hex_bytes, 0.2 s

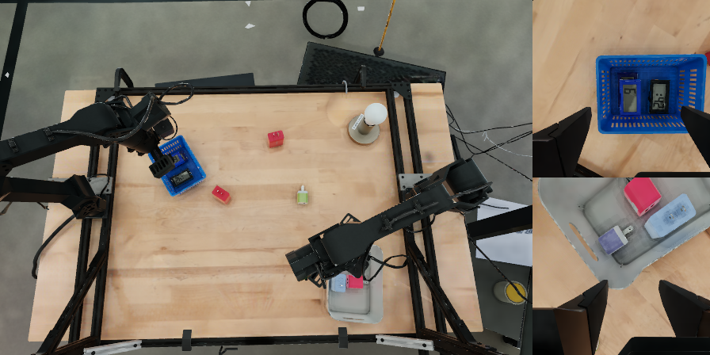R 173 887 43, 16 99 -4, -63 7 -77, 44. L -271 865 309, 21 97 12, 53 -1 -85, 79. Camera 996, 1 97 26, 100 -1 0

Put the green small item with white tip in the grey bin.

4DC70181D76E772C7A73280080080080080080000B
